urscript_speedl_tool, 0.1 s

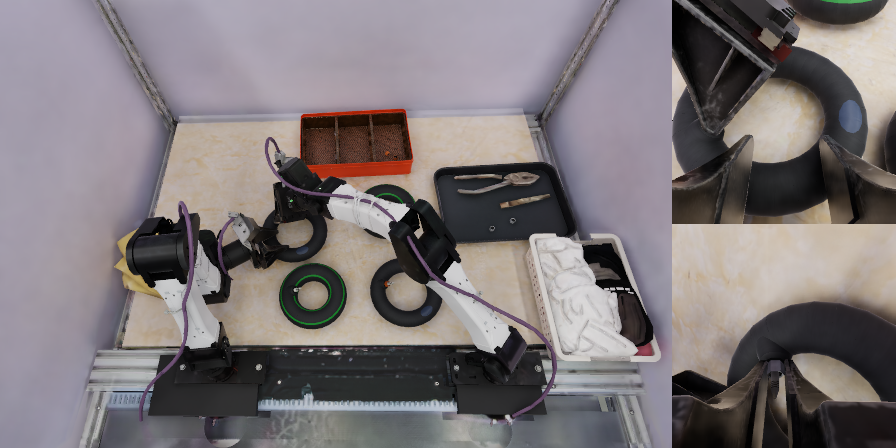R -185 929 536, -61 71 34, 78 47 41, 13. L -181 926 470, 82 12 56, 56 -2 -83, 50. Camera 979, -3 88 48, 100 4 0

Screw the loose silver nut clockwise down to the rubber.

speedl(in_tool([0.001, 0.011, -0.002, 0.00, -0.01, 1.42]), a=5) # right
rq_move(255) # right
speedl(in_tool([0.000, 0.000, 0.000, 0.00, 0.00, 0.00]), a=5) # left
rq_move(105) # left
